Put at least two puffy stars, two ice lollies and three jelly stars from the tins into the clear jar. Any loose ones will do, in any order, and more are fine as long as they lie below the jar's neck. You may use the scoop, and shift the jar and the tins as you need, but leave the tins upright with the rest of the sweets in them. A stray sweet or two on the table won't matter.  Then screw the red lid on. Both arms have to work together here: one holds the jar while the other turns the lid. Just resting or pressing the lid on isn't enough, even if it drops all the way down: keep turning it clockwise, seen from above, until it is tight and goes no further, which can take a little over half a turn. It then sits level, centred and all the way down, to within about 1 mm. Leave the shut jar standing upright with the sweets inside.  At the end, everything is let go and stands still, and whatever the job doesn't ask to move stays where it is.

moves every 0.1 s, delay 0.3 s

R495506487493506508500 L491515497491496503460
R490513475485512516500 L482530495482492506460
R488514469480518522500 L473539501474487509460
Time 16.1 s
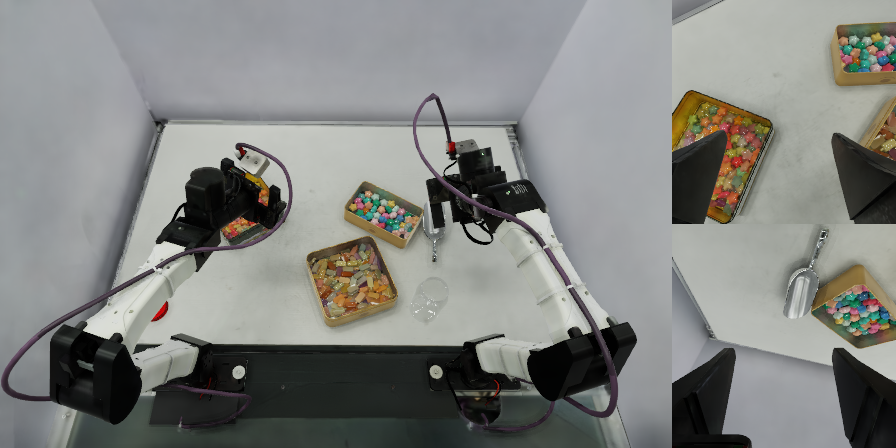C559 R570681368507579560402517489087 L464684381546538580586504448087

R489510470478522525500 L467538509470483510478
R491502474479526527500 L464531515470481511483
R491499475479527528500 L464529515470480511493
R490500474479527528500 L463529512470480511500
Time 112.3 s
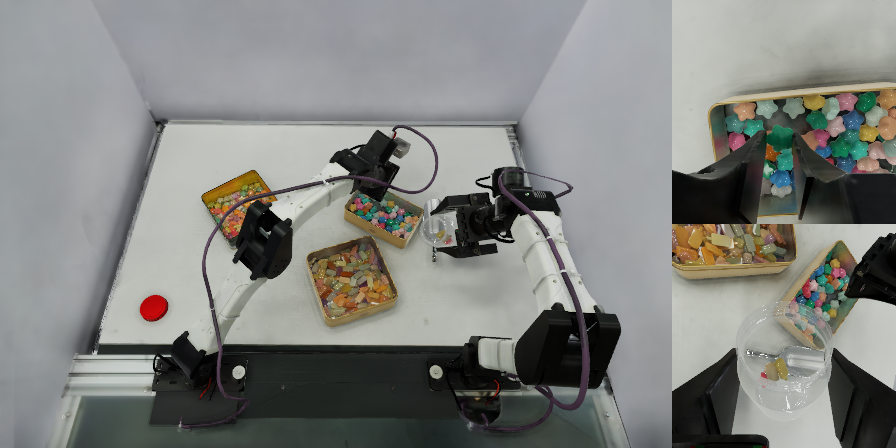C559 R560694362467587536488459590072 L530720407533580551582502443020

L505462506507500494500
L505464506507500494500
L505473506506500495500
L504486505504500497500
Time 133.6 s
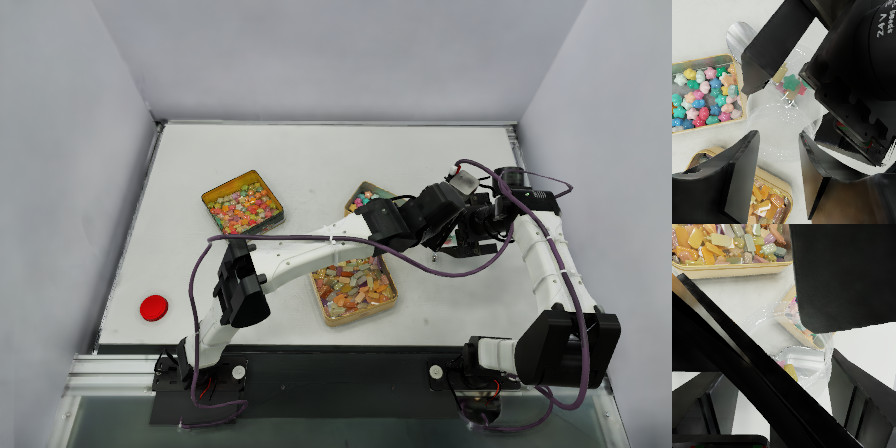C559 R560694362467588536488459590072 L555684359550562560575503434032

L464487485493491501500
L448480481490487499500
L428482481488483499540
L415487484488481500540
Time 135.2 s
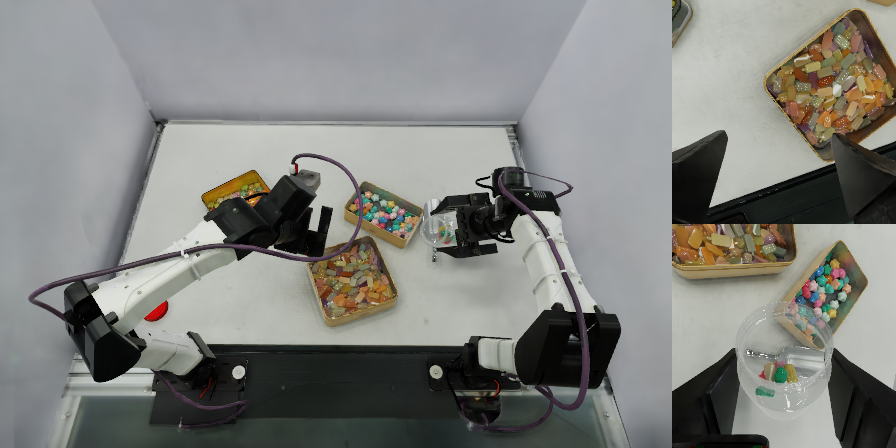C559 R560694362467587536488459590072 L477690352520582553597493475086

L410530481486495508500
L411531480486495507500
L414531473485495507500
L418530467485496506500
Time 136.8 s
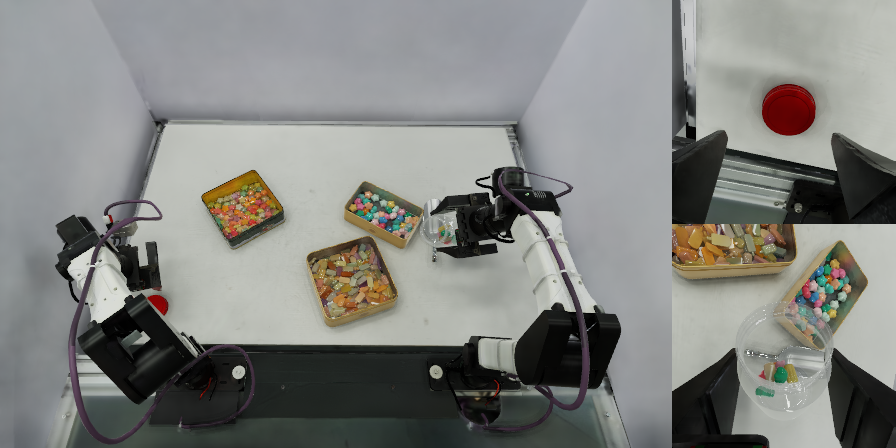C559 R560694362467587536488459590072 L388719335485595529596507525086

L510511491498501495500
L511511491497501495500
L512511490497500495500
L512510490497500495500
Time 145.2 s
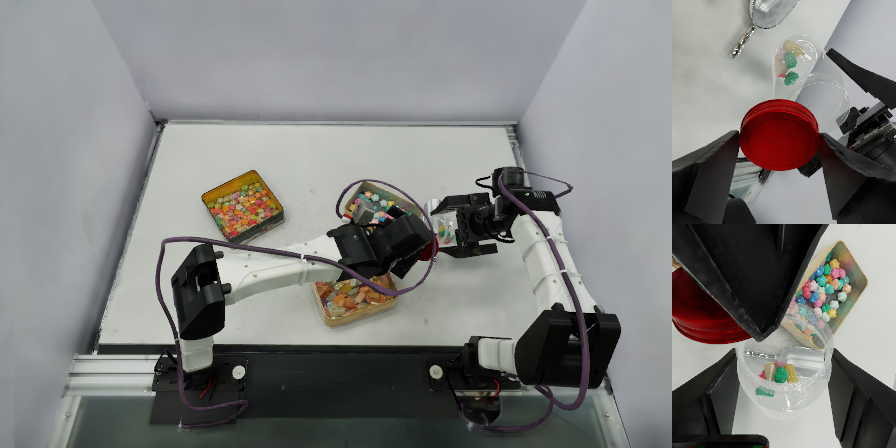C559 R560694362467587536488459590072 L548687351542569559547428551064

L501487510504498497490
L499492506
L499498502
hold
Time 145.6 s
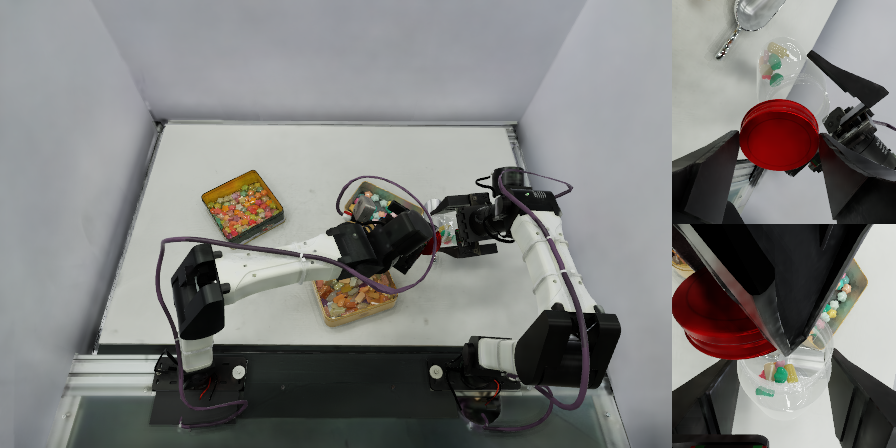C559 R560694362467587536488459590072 L549683354543564563542424549064

L499501498
L499501498
L499501498
L499501498
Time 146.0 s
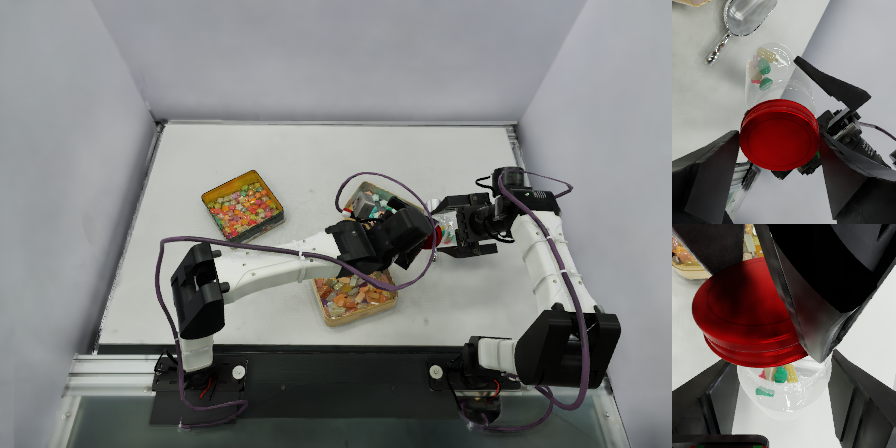C559 R560694362467587536488459590072 L549682355543563564541423548064

L499501498
L499501498
L499501498
L499501498
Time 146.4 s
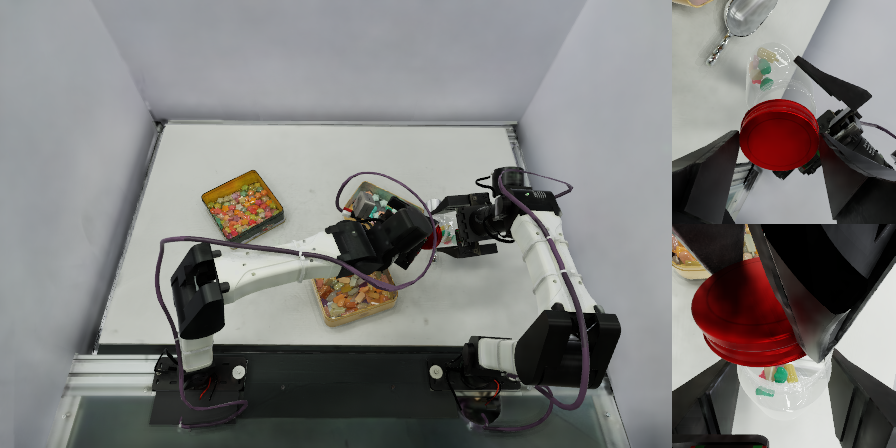C559 R560694362467587536488459590072 L549682355543563564542423548064

hold
L499501498
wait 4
L500504501
L501507503
L504510506
L506512509500499500490
L510513511
L513516513
L512517511
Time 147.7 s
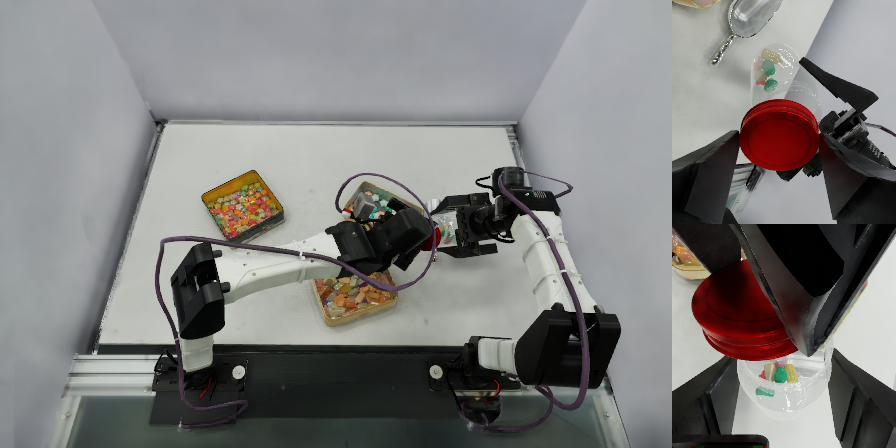C559 R560694362467587536488459590072 L549683355543564564542423548064

L513511512499500501490
L514501512
L516499512499500501490
L514504510496500505490
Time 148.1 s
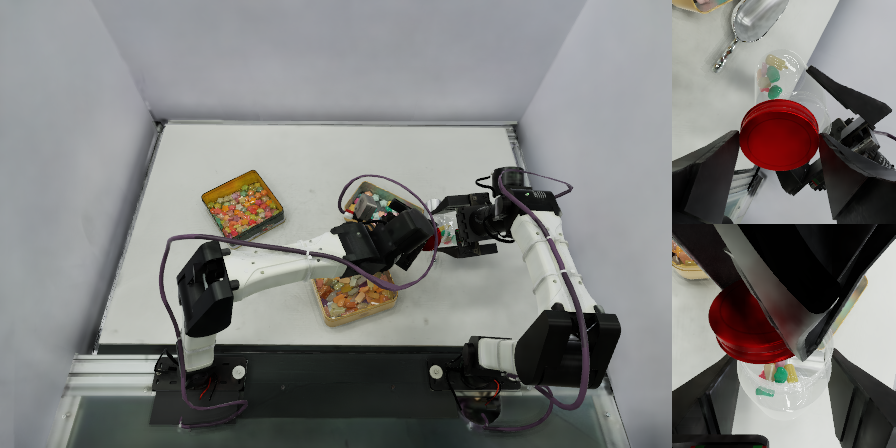C559 R560694362468588536488459590072 L550687356542564564543424549064

L511510508494500509490
L510514507492501511490
R498500498 L510514506492501509490
R497500497 L508513504494501506490
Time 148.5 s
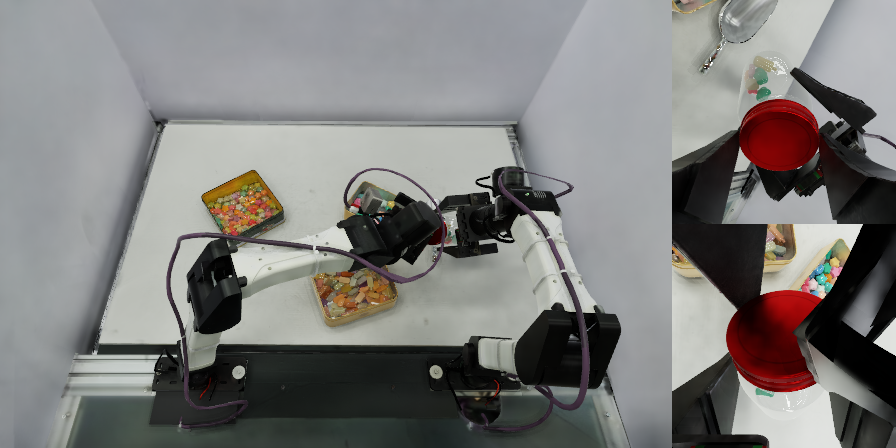C559 R560694362468588536488458590072 L553685359541565564543424549064

R497500496 L507513503496500503490
R496500496498499502490 L506512503
R497500497 L506512503
R497500497 L506512504
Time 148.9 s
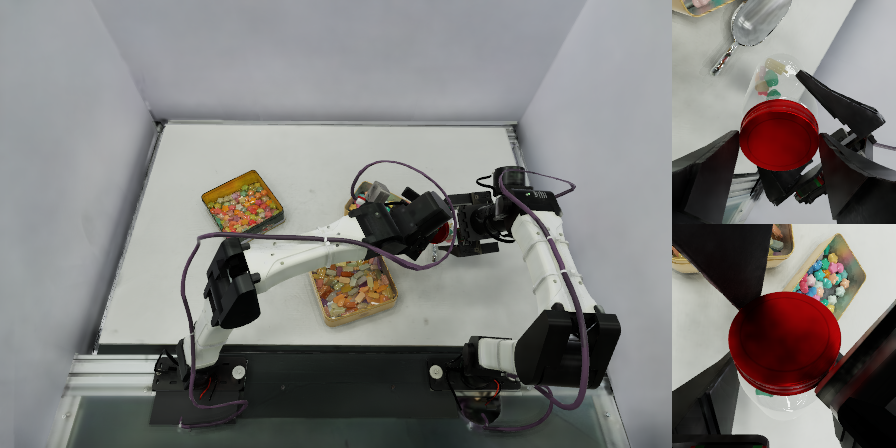C559 R561694363469588537488458590072 L554685360536571560550431552064

R497499498 L506512504
R497499498 L506512504
R497499498 L506511504
R497498499 L506510503
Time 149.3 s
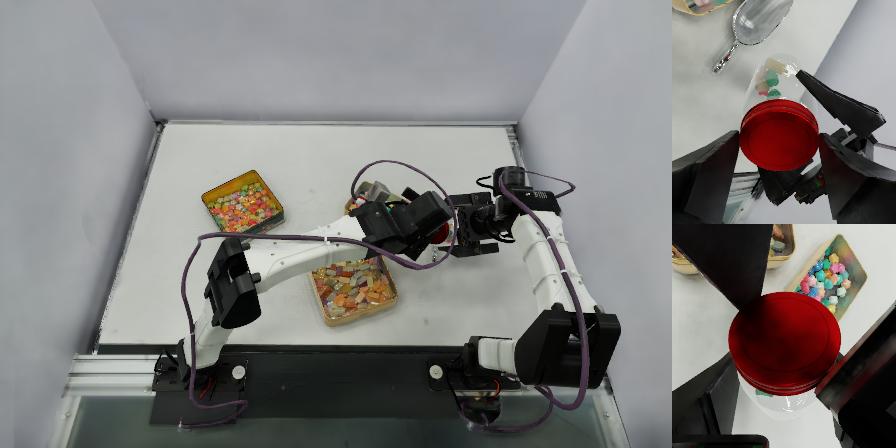C559 R561695362469588537488458590072 L554686360535572560550432553064

R497497499 L506510503
R497497499 L506510503504505503490
R497497499 L506509504509511506490
R497497499 L506509504513516509490
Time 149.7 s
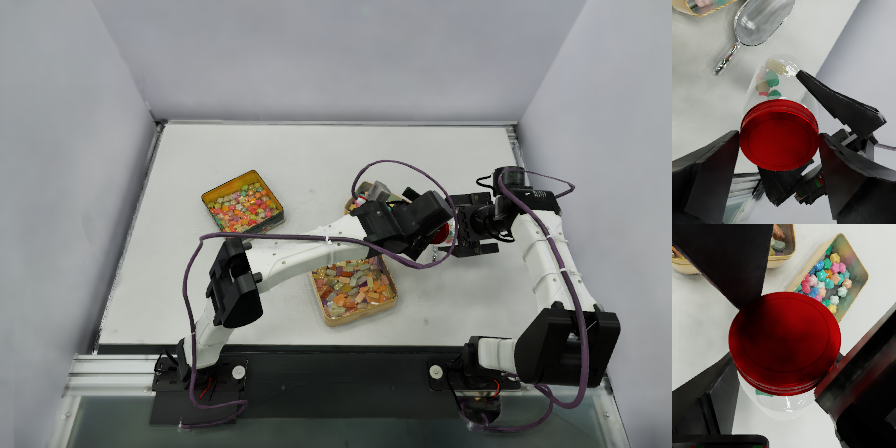C559 R561695362469588536488459590072 L554686360535572559551432553064

R497497499 L506509504517520511490
R495496499 L505507503518521513490
R495496498 L504506503520522513490
R495496498 L504506503520522514490
R495496498501499503490 L504506502520522513490
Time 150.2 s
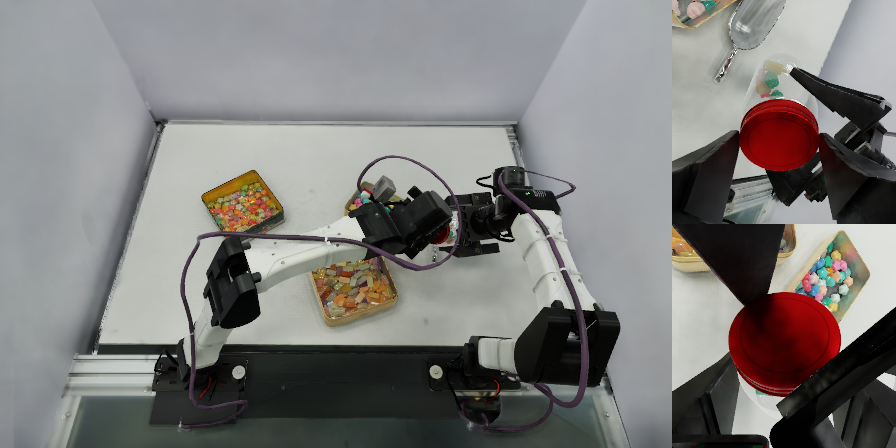C559 R561695363470588536489459591072 L555686360539568562563431536064

R495496498501499503490 L504505502520522514490
R495496498501499503490 L504506502520522513490
R495496498 L503504502520522513490
R495496498 L502502501520522512490
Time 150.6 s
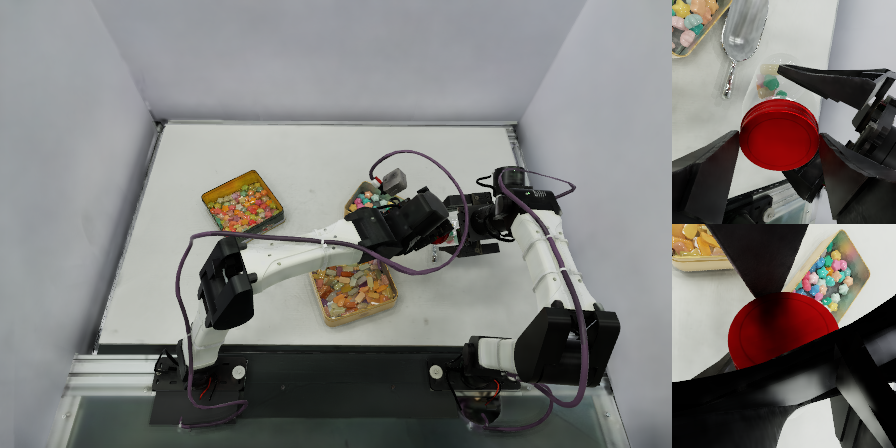C559 R561695362470588536489459591072 L555686360544562565576436510064

R496496499 L501502501519522513490
R496496499 L501502501520522513490
R496497499 L502502501520523513490
R496497499 L502502502520523512490
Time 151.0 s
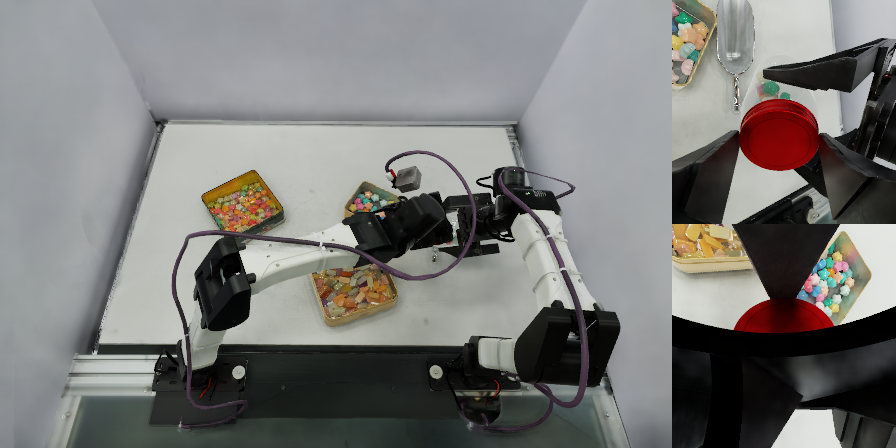C559 R561695362469588536489460591072 L555687360550556566582445484064

R497497499 L502502502520523513490
R497498499 L501503502519522513490
R497499499 L501504502519522513490
R497500499 L501504502519522512490
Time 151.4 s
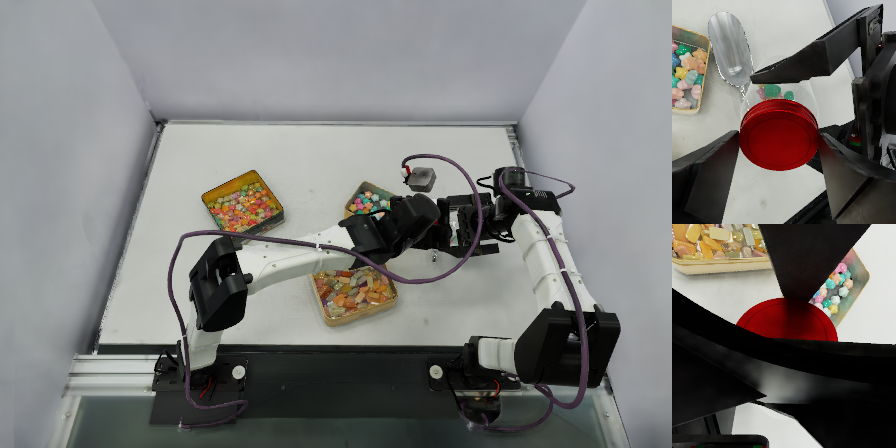C559 R561695362469588536489459590072 L556686359557551564582460459064

R498500499 L501504502520523512490
R498500499 L501504502520523512490
R498500499 L501504501520523512490
R498500499 L501504501520523512490
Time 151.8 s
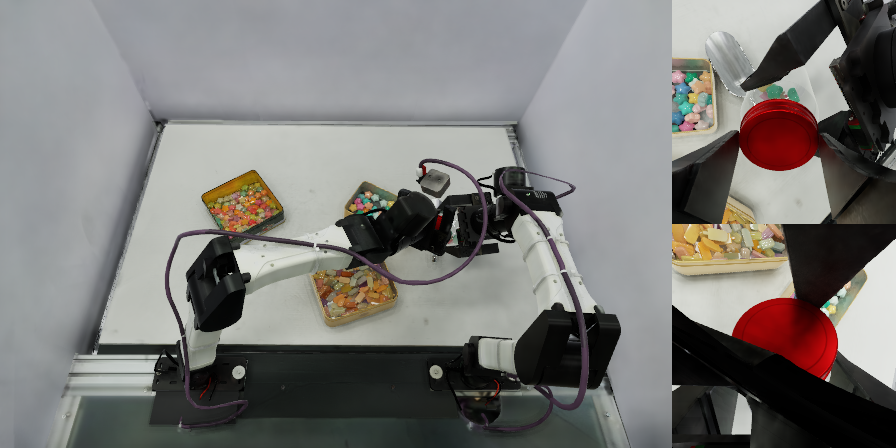C559 R561694362469588537489458590072 L555686359564548561575478438064

R498500498 L501504501520523512490
R498500499 L501504501520523512490
R498501498 L501504501520523512490
R499501498 L501504500520523512490
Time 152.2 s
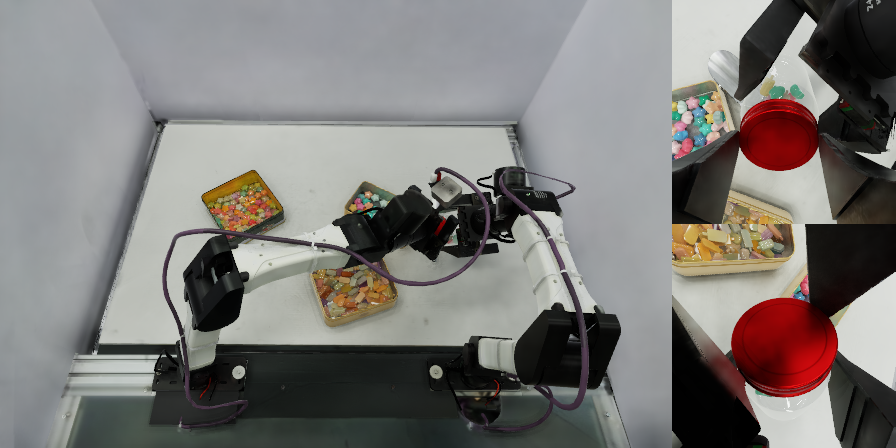C559 R561694362468587537489458590072 L555686359569546556564496423064

R499501498 L501505500520523512490
L502505500520523512490
R500501498 L501505499520523512490
R500501498 L501505499520524513490
